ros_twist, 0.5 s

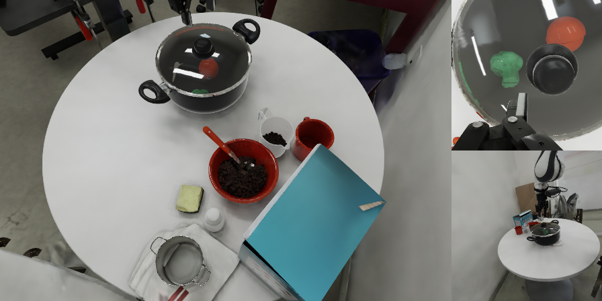R 583 60 239, 5 1 -100, -16 99 1, 67. Camera 1065 -239 674, -36 28 -89, 61 79 0

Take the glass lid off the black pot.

twist: {linear: {x: -0.002, y: 0.000, z: 0.003}, angular: {x: 0.01, y: 0.00, z: -0.01}}
gripper: {position: 0.068}
